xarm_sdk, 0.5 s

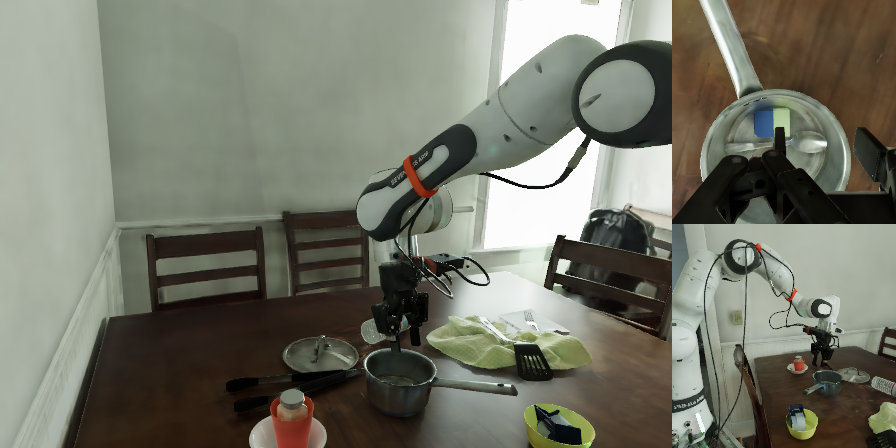R 564 -169 156, -24 7 -97, 23 97 2, 55. Camera 185 565 578, 60 -77 -22, -79 -62 3
arm.set_servo_cartesian([564.0, -168.8, 156.4, 179.1, -14.4, 166.8])
arm.set_gripper_position(531)

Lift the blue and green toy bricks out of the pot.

arm.set_servo_cartesian([582.1, -195.9, 139.2, 179.9, -18.0, 167.7])
arm.set_gripper_position(540)
